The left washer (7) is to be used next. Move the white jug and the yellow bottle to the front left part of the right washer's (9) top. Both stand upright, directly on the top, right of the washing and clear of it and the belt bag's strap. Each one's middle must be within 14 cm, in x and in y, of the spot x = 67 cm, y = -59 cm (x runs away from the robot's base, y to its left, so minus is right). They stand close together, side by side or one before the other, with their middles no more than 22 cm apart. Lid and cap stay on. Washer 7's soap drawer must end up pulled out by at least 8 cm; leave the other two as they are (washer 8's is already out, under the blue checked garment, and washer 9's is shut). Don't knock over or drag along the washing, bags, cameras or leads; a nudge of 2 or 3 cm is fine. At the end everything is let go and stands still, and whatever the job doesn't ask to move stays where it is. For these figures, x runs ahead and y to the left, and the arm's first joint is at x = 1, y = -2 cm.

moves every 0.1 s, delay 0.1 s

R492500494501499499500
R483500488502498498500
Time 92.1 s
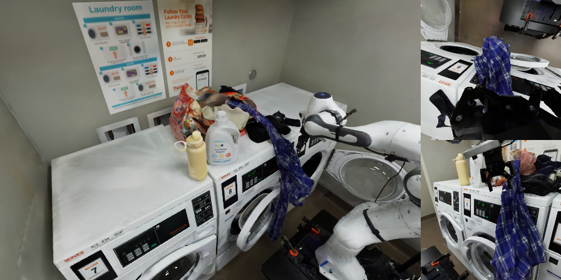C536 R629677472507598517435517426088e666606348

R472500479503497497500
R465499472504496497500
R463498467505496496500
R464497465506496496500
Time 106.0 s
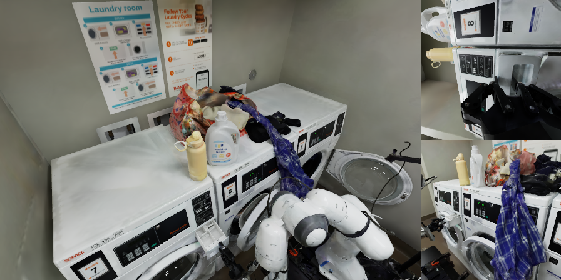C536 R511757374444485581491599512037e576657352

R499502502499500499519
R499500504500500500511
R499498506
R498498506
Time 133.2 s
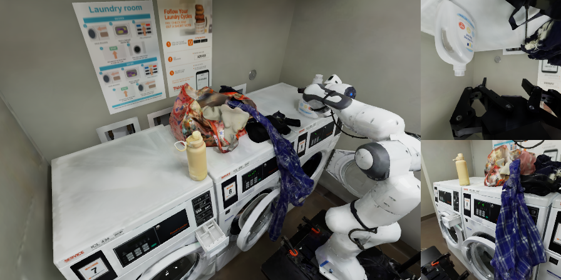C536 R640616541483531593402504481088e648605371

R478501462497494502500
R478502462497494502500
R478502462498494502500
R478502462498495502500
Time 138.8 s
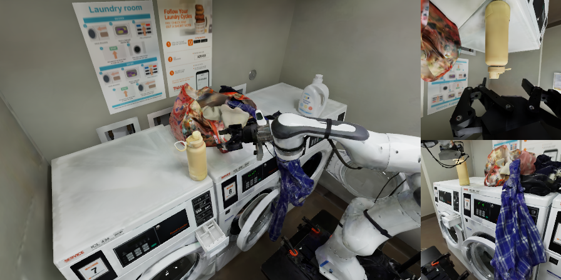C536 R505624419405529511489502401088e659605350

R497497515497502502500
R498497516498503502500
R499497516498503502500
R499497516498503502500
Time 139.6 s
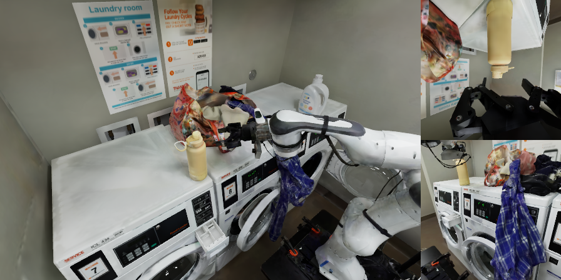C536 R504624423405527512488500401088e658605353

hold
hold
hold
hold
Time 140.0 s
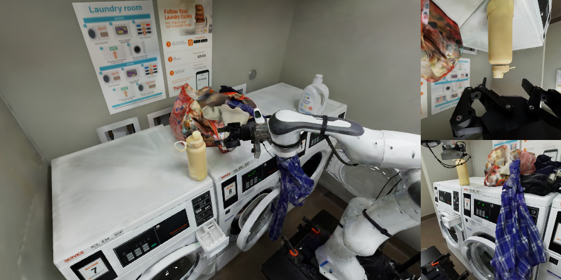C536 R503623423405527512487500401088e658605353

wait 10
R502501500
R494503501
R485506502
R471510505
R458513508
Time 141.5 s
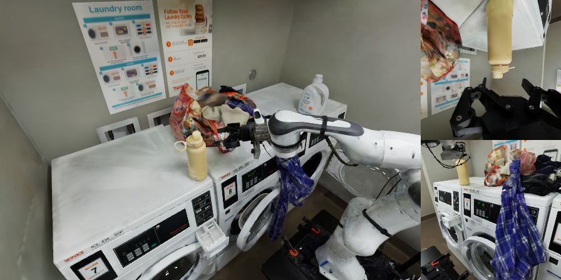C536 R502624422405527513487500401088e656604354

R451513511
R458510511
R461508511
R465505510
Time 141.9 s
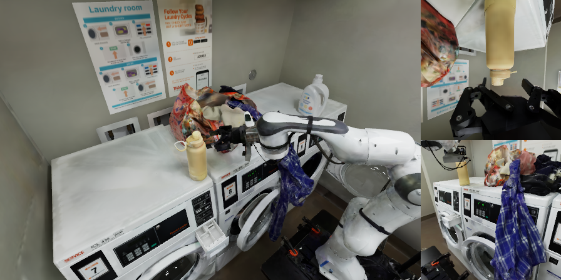C536 R492629424405528512487500401088e648604358

R467504508
R472503506
R475503505
R478502505
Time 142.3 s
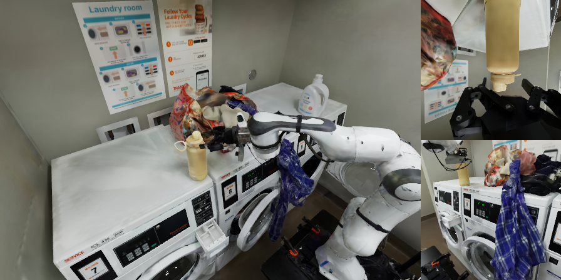C536 R486630425405528512487500401088e643605362

R479502504
R480502504
R481503504
R483502504
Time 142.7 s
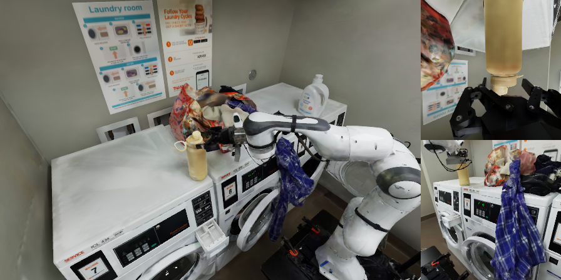C536 R483630425405528512487499401088e640605364

R485502504
R486502503
R487501503
R488501502
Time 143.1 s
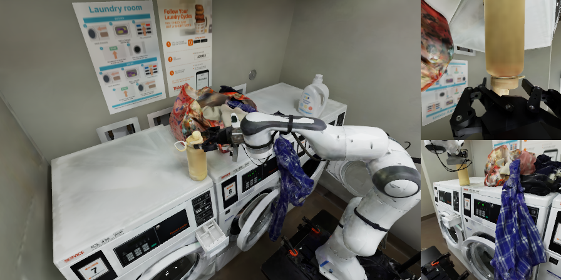C536 R481631426405528512487499401088e638605365

R490501502
R491501502
R492501502501500500460
R492501502501500500460
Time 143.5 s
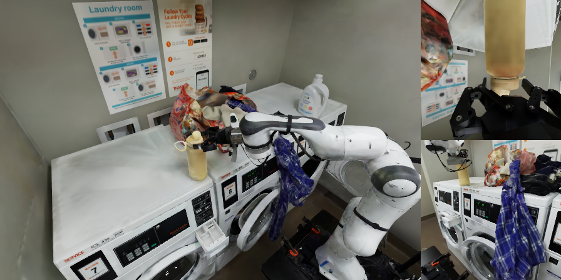C536 R480631426405527513487500401084e637606365

R493501501500499500460
R495501502500499500460
R497501501500499500460
R498502500500499500460
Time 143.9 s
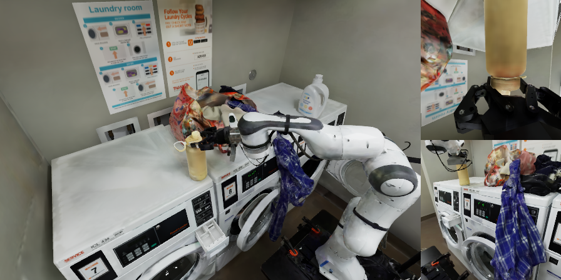C536 R478631426405527513487500401070e636606366

R499502500500499499460
hold
hold
R501502499
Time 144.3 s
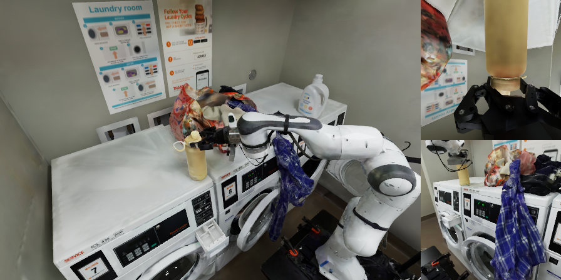C536 R478631426405527513487500401070e635606366

R501502500
R501502500
R501502500
R502502500
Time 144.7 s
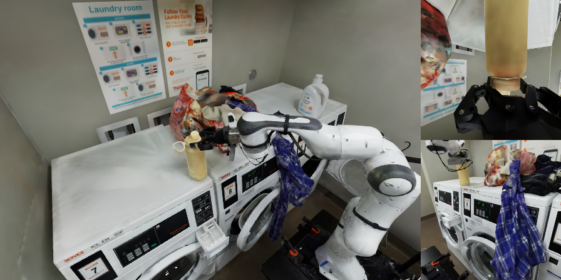C536 R478631426405527512488500401070e635606366

R502502500
R502502500
R502502500
R501502500
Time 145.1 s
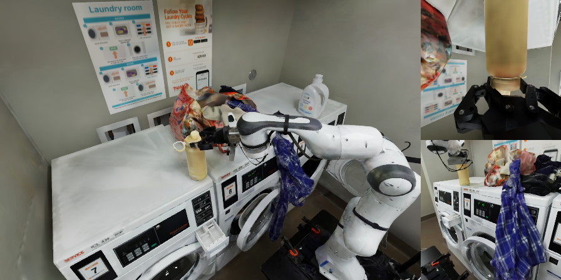C536 R478631427405528512488500401070e635606366

R501502499
R501502499
R501502499
R501502499
R501502499
R501502499
R501502499
R501502499
R501502499
R501492499
R502481499
R503462499
R505443500
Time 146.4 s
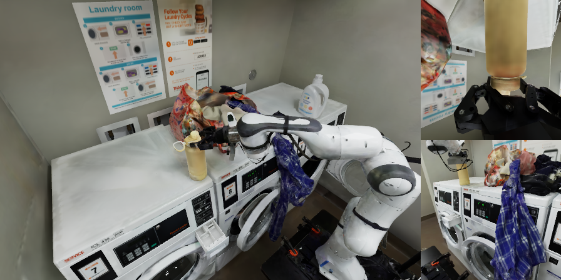C536 R478631426405530512488500401070e636606366

R516426506500503504490
R516429505500503506490
R524421508500505507490
R532430512501506507490
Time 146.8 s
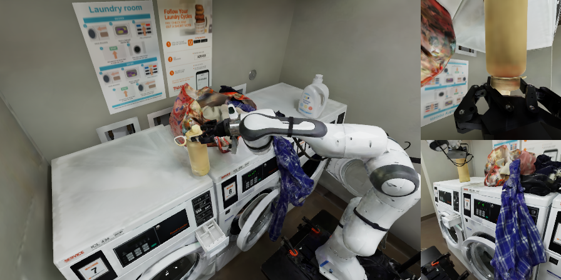C536 R481621428406532514486501401070e639605365

R539436516501507507490
R545444519501508506490
R537454513501506505490
R539458512501506505490
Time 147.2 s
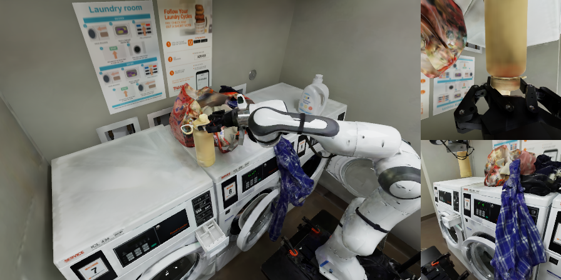C536 R490612435407531521479501402070e644604362

R541459512501507506490
R546457515501508506490
R537459510501506506490
R539458510502506506490
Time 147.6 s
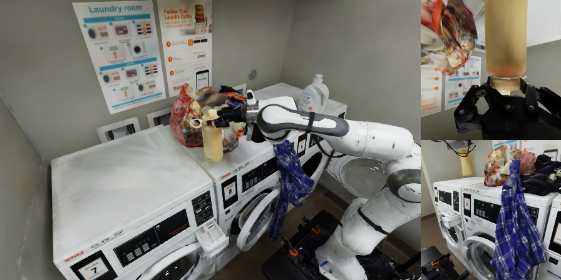C536 R500609441409530527472500404070e649604359

R541458510502507506490
R546457514502508506490
R537459510502506506490
R539458510502506506490
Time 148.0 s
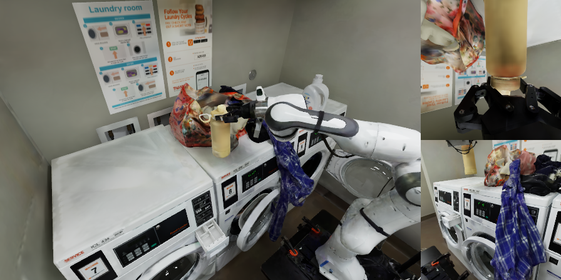C536 R510606446410530533466500406070e654604355

R540458510502507506490
R545456514502508505490
R536459509502506505490
R538458509503506506490
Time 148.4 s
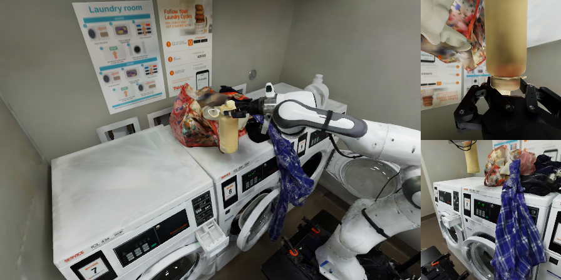C536 R520604452413530539460500408070e657605352

R539457510503506506490
R544456513503508506490
R535458509503506506490
R537458509503506506490
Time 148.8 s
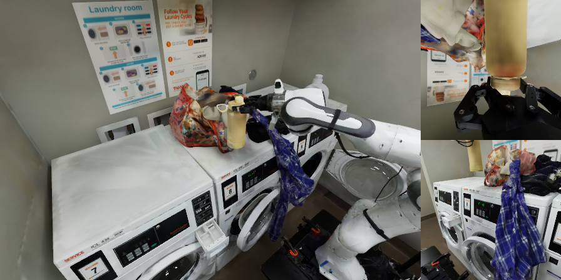C536 R530601458415529544454501411070e660605348

R539458510503506506490
R544456513503508506490
R535458509503506505490
R536458509503506505490
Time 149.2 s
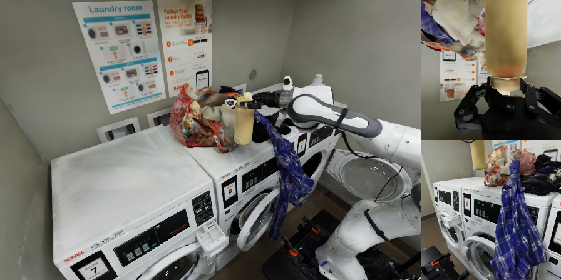C536 R540598463418528550448500414070e663606346

R537458510504507506490
R542457514504508506490
R546458517504509506490
R548458519504509505490
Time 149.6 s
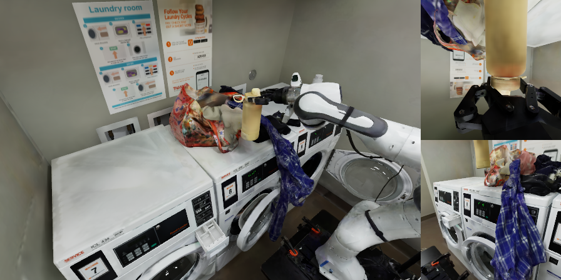C536 R550596469422528556442500418070e664607343

R547458519504509505490
R546459519504508505490
R545459519504508505490
R544459519504508505490
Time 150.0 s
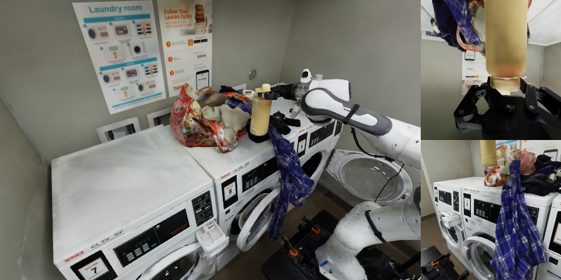C536 R563594478427528562435500424070e664607342

R543460520505509505490
R542459521505509505490
R541459522505509505490
R541459524505509505490
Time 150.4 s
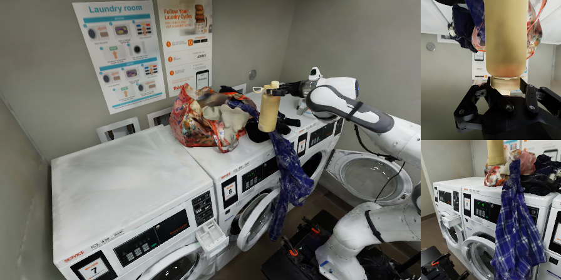C536 R575594486433528568429500430070e664607341

R540459526505509505490
R539458527506509505490
R538458530506509505490
R537459533506509505490
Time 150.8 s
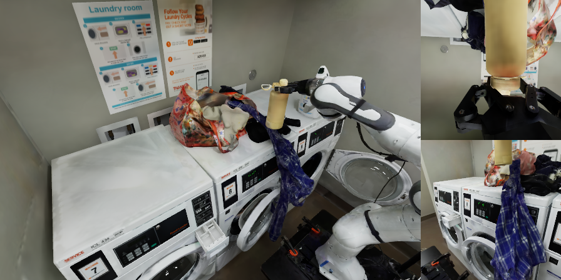C536 R587594493438528574423500436070e664607342

R536459534506509504490
R536460536507509504490
R536459537507510504490
R536459537508510504490
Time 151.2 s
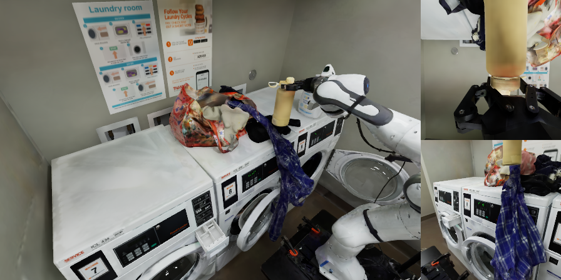C536 R598594502444529578418499442070e663606345

R537459538508510503490
R537459538508510503490
R537459538508510503490
R537459539508510503490
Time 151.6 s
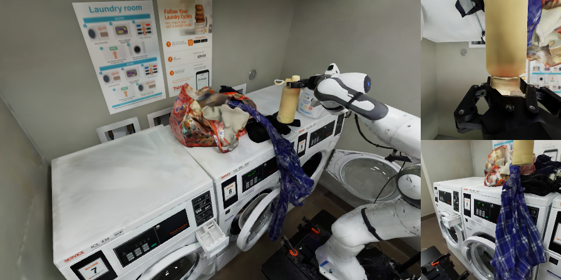C536 R609595512451529582414499449070e661605350

R536459540508510503490
R535460540509510502490
R534461542509511502490
R532462544509511502490
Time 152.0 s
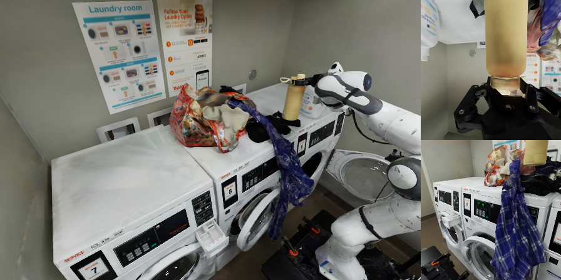C536 R620596522458529586410498457070e659604357

R531463545509510502490
R529463547508510502490
R528464548509510502490
R526464549509510502490
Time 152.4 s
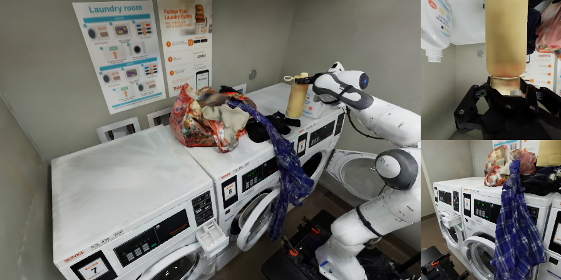C536 R628598534466529589407499464070e656604366

R523465550509510503490
R521466551509510503490
R520466552509509503490
R517467553509509503490
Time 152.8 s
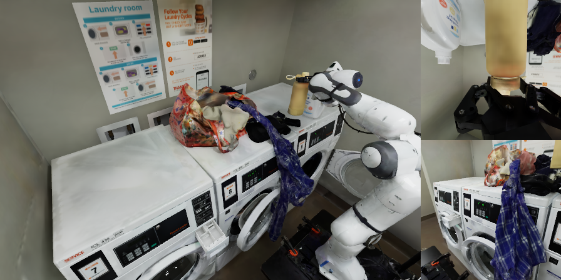C536 R635602547473530592404500472070e652606377

R516467554510509503490
R514467554510509503490
R512468554510509503490
R510469555510508503490
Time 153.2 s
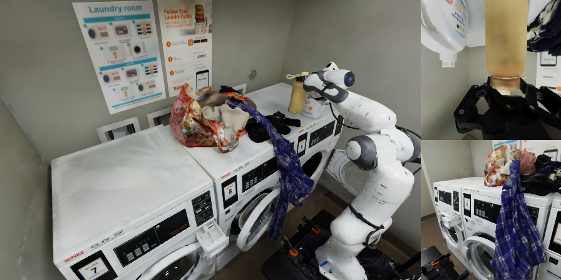C536 R640605560480530593402500479070e648609389

R509469554510508503490
R509469555510508502490
R509470555510508502490
R508470554510508501490
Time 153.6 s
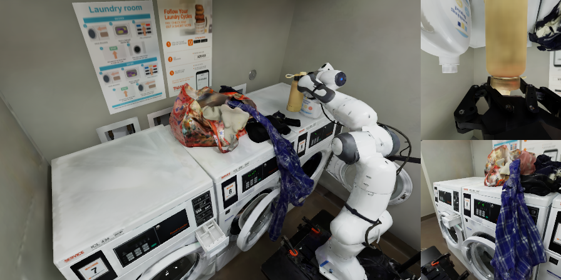C536 R644610574487530595401499487070e645616403

R505475553510507501490
R503479550509506500490
R501482547509505500490
R497490538509503500490
